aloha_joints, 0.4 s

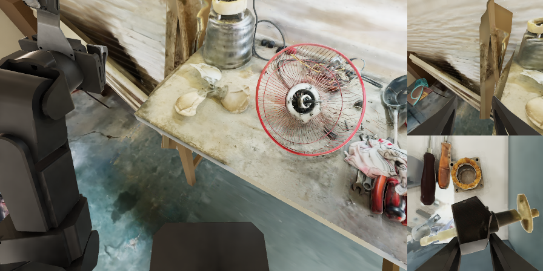R joints -92 118 107 -47 -91 36 58, 100 -823 119, 23 -18 -96, -58 -81 1, 33. L joints 11 -14 4 133 10 -7 -69, 532 237 218, 96 -4 -27, -10 -97 -22, 45. Torso joints 20. Base. Camera 216 26 432, 50 0 -87, -1 -100 0
[0.199, -0.250, 0.061, 2.313, 0.174, -0.114, -1.206, 0.45, -1.602, 2.066, 1.872, -0.817, -1.582, 0.627, 1.011, 0.33, 0.020, 0.000, 0.000, 0.000]

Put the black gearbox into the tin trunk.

[0.199, -0.250, 0.061, 2.313, 0.174, -0.114, -1.206, 0.45, -1.753, 2.039, 2.101, -0.757, -1.575, 0.600, 0.914, 0.00, 0.020, 0.000, 0.000, 0.000]
